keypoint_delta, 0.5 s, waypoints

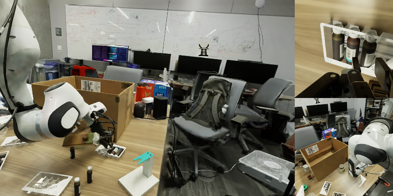R -143 403 587, 43 83 36, -90 35 26, 21. Camera 449, 2 27 96, 100 -9 0

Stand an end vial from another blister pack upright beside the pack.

R502529503502498501493500503
